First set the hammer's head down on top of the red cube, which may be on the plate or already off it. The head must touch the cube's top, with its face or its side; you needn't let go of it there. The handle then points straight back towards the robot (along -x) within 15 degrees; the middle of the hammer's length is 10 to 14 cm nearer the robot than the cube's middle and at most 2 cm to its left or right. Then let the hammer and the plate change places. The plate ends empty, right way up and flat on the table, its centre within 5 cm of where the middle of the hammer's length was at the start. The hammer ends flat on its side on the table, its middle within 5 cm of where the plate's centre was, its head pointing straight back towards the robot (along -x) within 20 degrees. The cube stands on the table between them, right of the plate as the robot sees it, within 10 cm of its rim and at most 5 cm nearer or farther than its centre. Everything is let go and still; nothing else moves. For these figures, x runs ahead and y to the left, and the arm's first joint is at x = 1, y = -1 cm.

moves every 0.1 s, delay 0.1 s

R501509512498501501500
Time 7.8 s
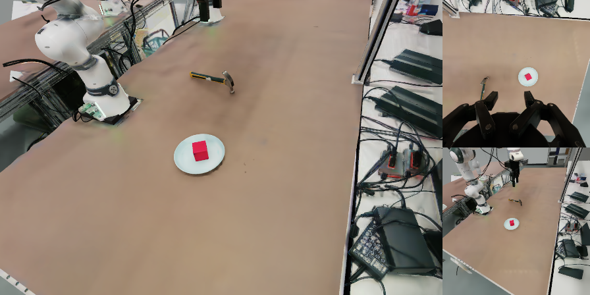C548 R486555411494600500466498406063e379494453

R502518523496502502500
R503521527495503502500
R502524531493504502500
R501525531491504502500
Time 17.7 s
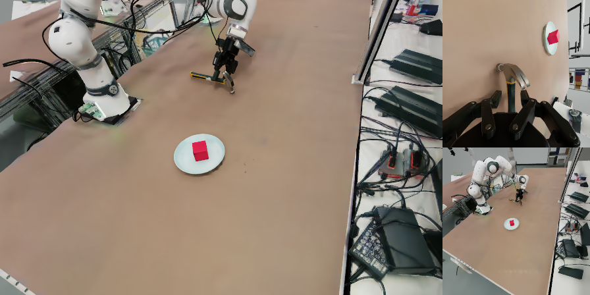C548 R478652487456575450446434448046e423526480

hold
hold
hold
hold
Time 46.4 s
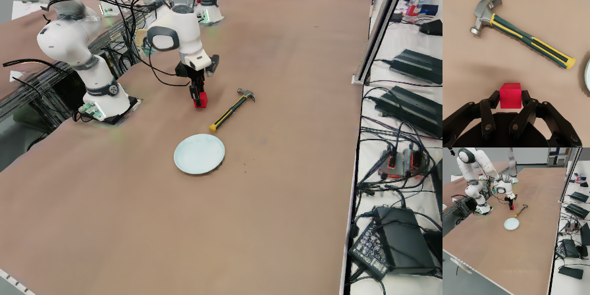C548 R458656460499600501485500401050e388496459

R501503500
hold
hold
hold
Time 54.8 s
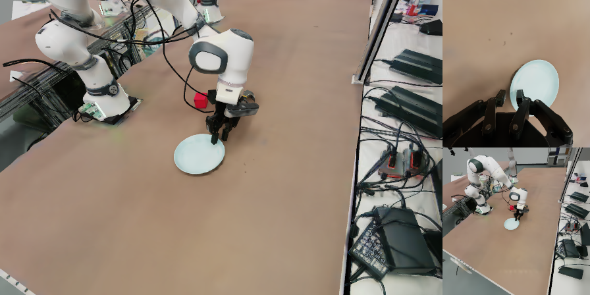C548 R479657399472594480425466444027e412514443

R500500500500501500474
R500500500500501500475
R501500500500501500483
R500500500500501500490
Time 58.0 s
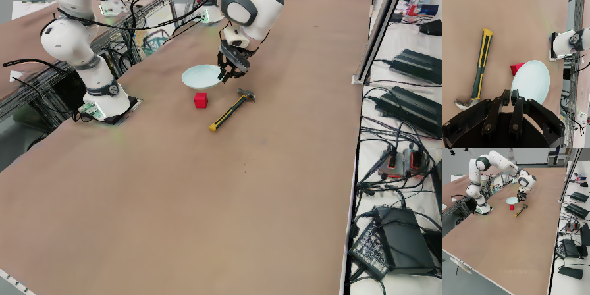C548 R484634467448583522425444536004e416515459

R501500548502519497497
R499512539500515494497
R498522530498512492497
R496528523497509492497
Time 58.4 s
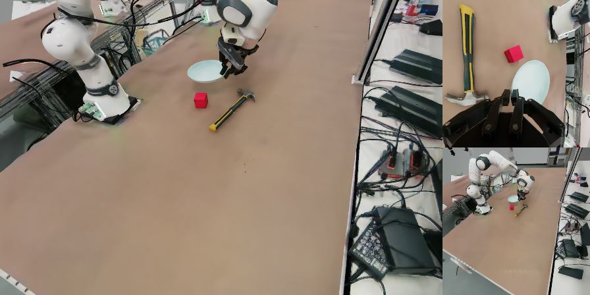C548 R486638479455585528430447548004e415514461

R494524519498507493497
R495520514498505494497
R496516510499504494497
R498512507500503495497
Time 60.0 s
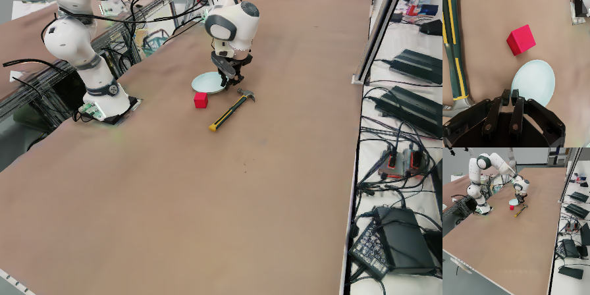C548 R485655483468592523428460557004e415513465

R499501506
R499499504
R499498503
R499497501
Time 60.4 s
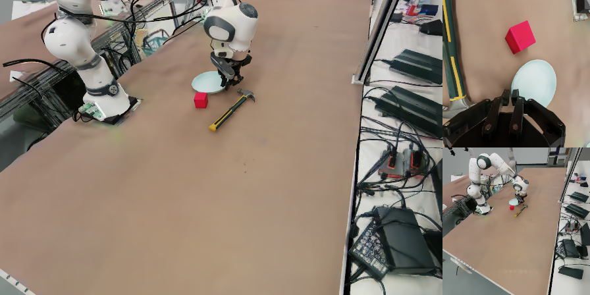C548 R485656484469592524428461558005e415513465

R500497500
R500497500
R500498500
R500498500
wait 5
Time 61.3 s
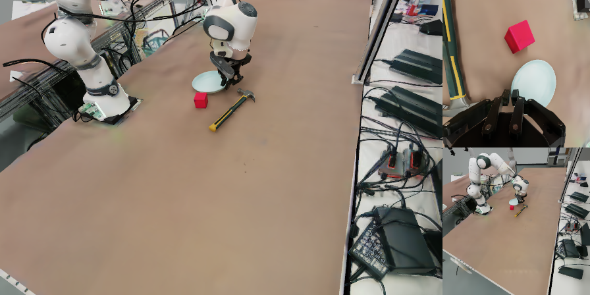C548 R485655484470592524428461558005e414512465

hold
R499499499501499501514
R499499499501499501508
R499498499501499501516
R499497500501499500509
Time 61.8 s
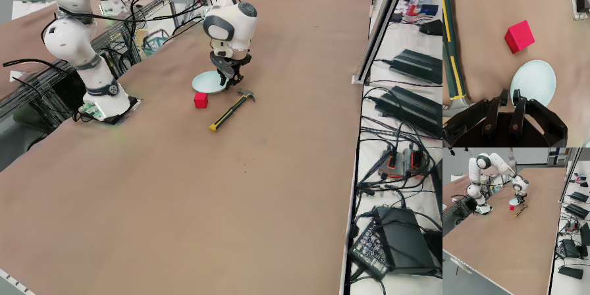C548 R485655484470592524428461558012e414512465

R506480495500499499507
R512465490
R519462479496499495509
R525466467492499491509
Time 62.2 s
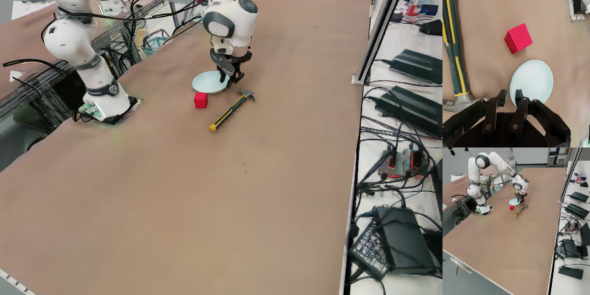C548 R486650484471592525428461558021e412511465

R523476462490498490508
R522490459488498489512
R521501460487498487511
R518508463487499488509
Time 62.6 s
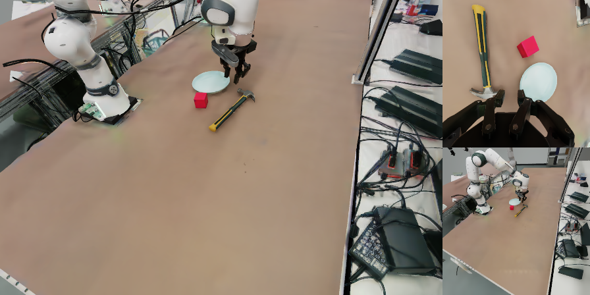C548 R494642474480596519424473559035e408507463

R513508472489499490500
R511506477490499492509
R511504481490499492510
R511502482491499493508
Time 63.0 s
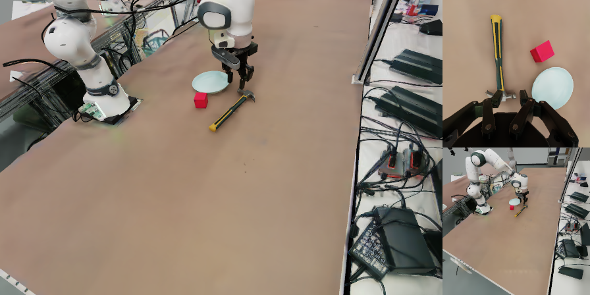C548 R498644466489599511422485561045e407506463

R509502484492499494500
R508501486493499494500
R507501487493499495500
R507501487493499495500
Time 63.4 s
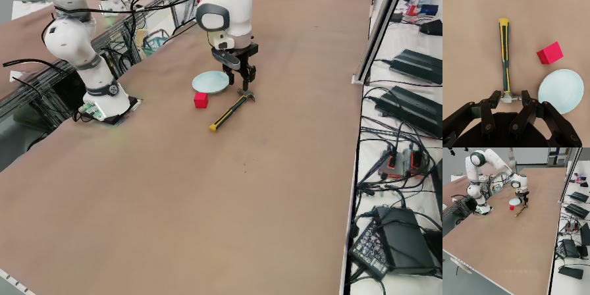C548 R500644462494600507421492561050e406506463

R507501488493499495500
R507501489494499495500
R505501492495499496500
R503501494496499498500
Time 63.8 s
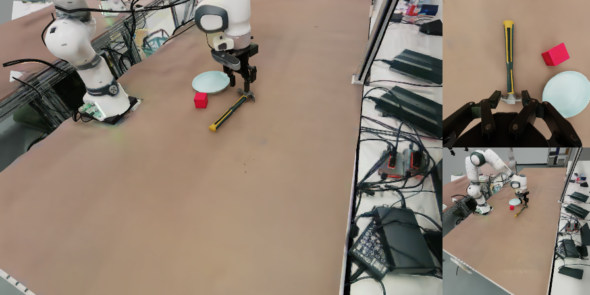C548 R502644460498600504421496561050e406506463

R503500496496499498500
R503500496496499498500
R503500496496499498500
R503500496496500498500
R502500498
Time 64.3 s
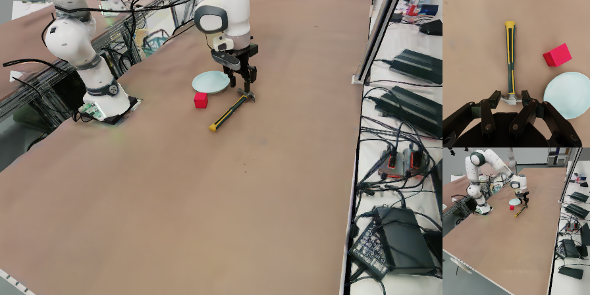C548 R502645459499600502420498561050e406506464

hold
hold
hold
hold
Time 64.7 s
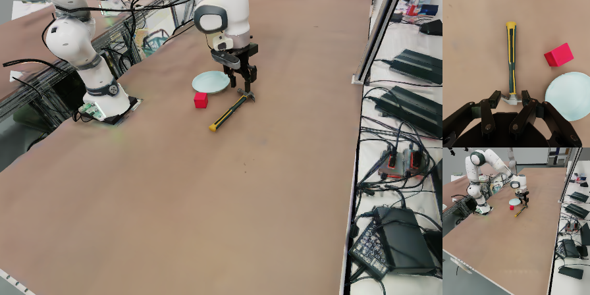C548 R502645459500600500421500561050e406506464

hold
hold
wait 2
R500512500
R500522500
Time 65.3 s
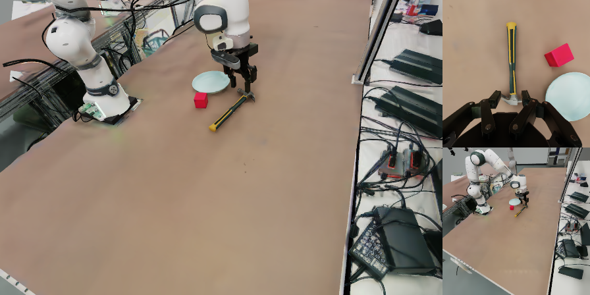C548 R502645459500600500421500561050e406506464

R501528500
R503531500
R504530501
R505526502
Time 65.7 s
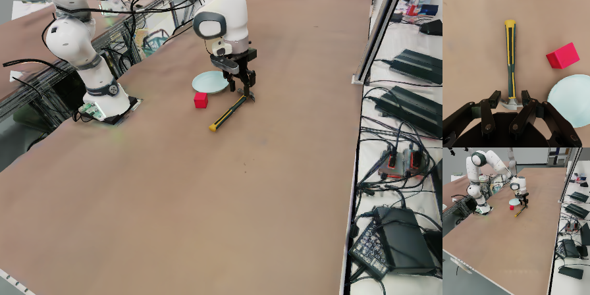C548 R501650458500600499421501561050e408507465

R506522502
R506518503
R507516503
R507516503
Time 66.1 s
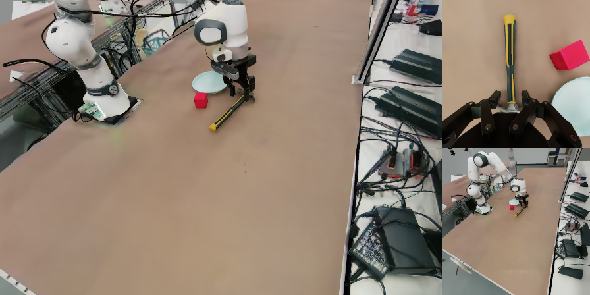C548 R501655458500600498421501561050e411509465

R507516503
R507515504
R508512504
R508510504
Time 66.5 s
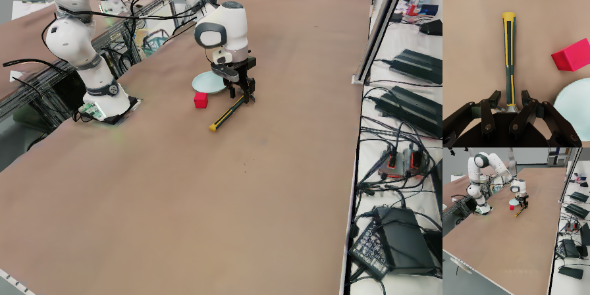C548 R501657457500600498420502561050e412511465

R508508504
R508507503
R508507503
R508507504503501500500
R507507503
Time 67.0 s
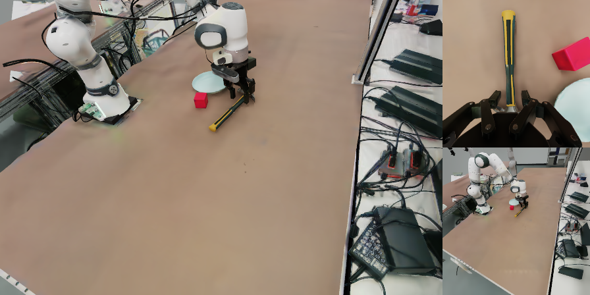C548 R501658458500600498421501561050e412511465

R505505501
R503503499
hold
hold
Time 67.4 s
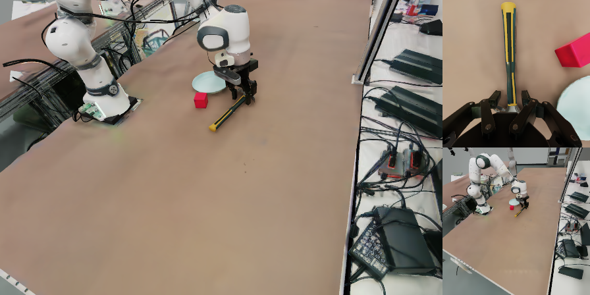C548 R503660458500600500421500562050e414513465

R499498501
R498498501
R498499501
R498499501
R498499500
R498499500
R498499500
R498499500
R498499500
R498499500
R498499500
R498499500
R498499500
R498499500
R498499500500500501460
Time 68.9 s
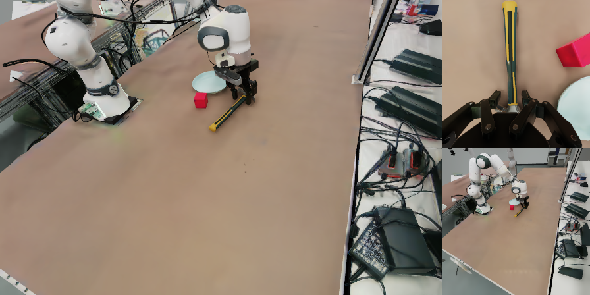C548 R503660458500600500421500561050e414513465

R498499500500500501460
R498498500500500501460
R499498500500500500460
R500498500500500500467
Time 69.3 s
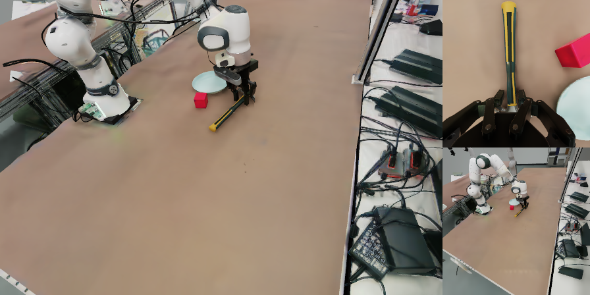C548 R503660458500600500421500561030e414513465

R500499500500500500474
R500499500500500500476
R500499500500500500476
R500482499499497500476
R500464499498494500490
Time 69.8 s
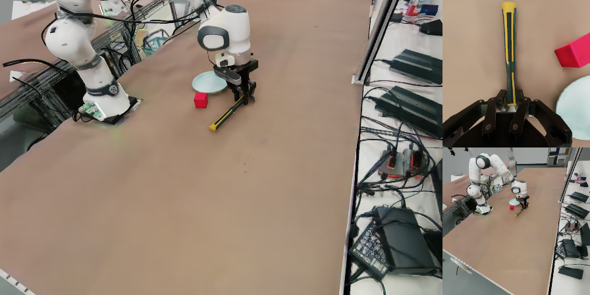C548 R502660459499600500421499561025e414512465

R498444495497488500490
R495429491496483500490
R485438481496478500490
R475454471497476500490
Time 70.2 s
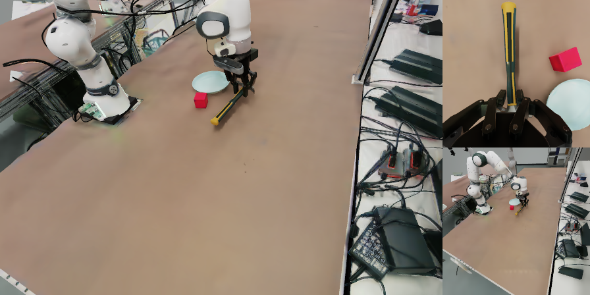C548 R502647458498600499414499551025e408507464

R477475475497482500490
R473490470497481500490
R472497467497479499490
R480499472497483499490
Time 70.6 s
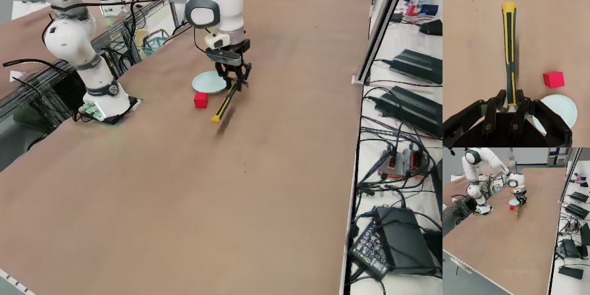C548 R495638451497600499406498533025e398501461

R480497469497481497490
R480496466497479496490
R485495472497482496490
R481494469497481496490
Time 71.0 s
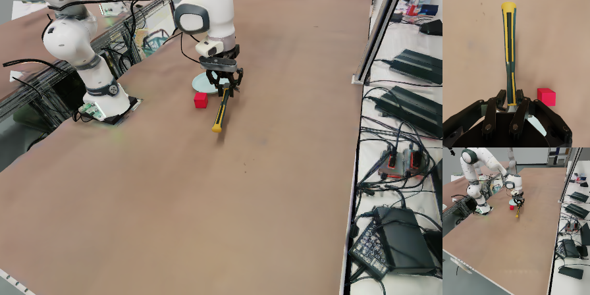C548 R486640442497600498401497513025e394499459

R479494466497479496490
R485494472497482496490
R482494468497481497490
R480494466497479497490
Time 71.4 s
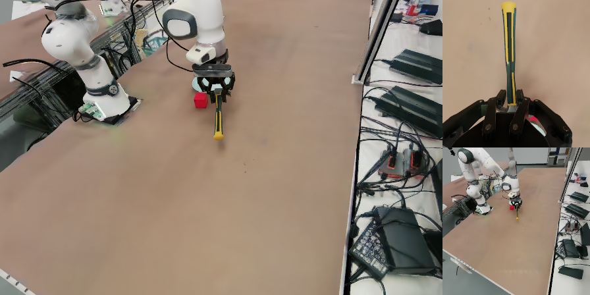C548 R479640435498600498400498497025e390497457

R485494471497482497490
R482494468497481496490
R480494465497479496490
R485494471497482496490
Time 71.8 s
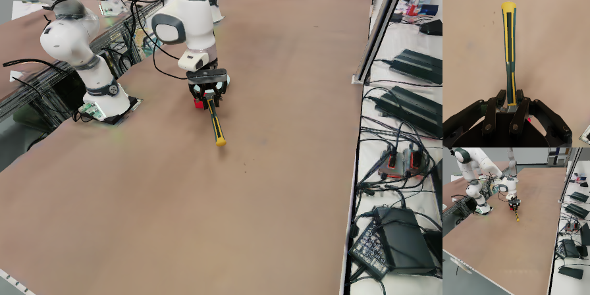C548 R472640428499600498402498478025e386495455

R482494468498481497490
R481494466498479497490
R486494471498483497490
R484494468498482497490
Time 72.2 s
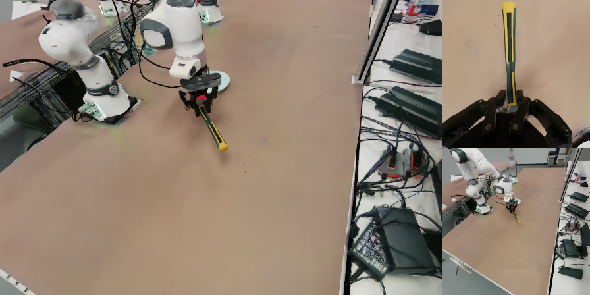C548 R465640420499600498408498460025e382494453

R482494466498479496490
R487494472498483496490
R484495469498482496490
R482495466499480497490
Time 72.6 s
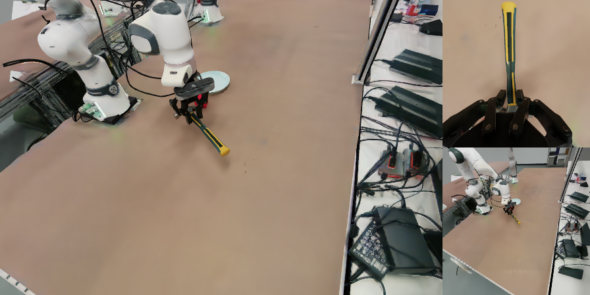C548 R458640412499600499417499444025e378494452

R487495472499483497490
R484497468499482497490
R482500466499479497490
R488500473499484497490
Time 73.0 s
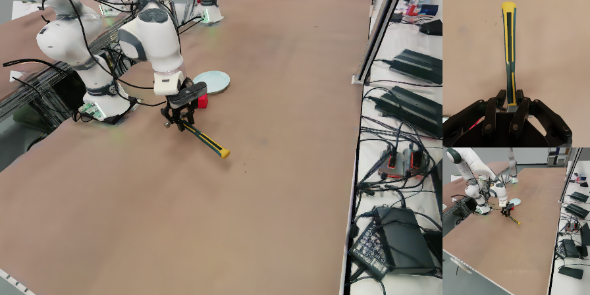C548 R451640404500600500430500429025e376493450

R492512477498485497490
R497523481498486498490
R500531483498487499490
R502529482498490499490
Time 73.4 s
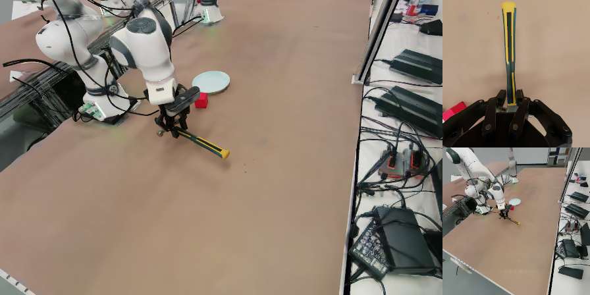C548 R445644400501600502442502419025e377494449

R505528482497493500490
R508524484497494499490
R511521485497495499490
R512518486497496499490
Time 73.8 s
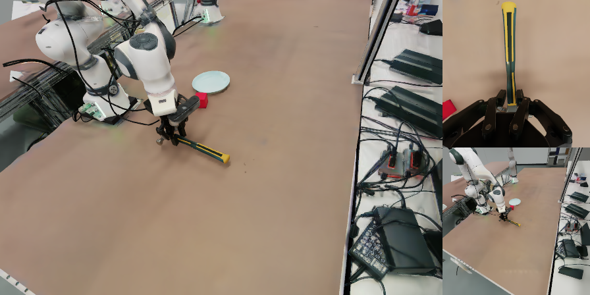C548 R443652399499600503448502414025e384496447

R512515485497497499490
R512513485497498499490
R512512485497498498490
R512512485497498498490
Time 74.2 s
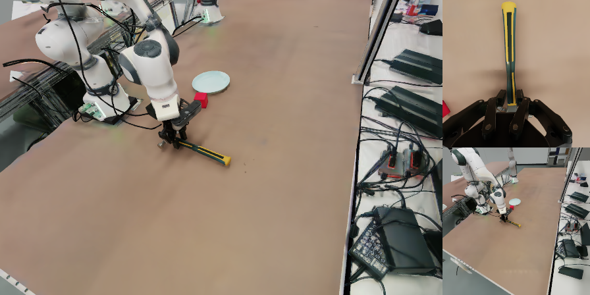C548 R443656399498600503451501413025e388498445

R512512486497498498490
R512509486497498498490
R512507486497499498490
R512504486497499498490
